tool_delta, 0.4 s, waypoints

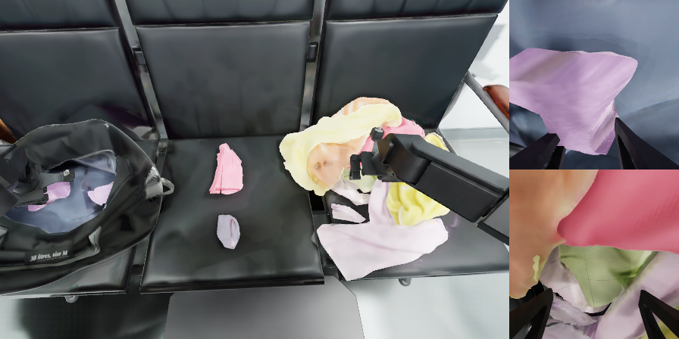R 320 571 313, 0 99 10, 100 1 -7, 86. L -634 610 277, -34 94 5, 37 19 -91, 47. Base. Camera 649, 0 86 51, 100 0 0

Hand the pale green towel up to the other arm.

R505512514497501501461 L500500500500500500525 B500500500
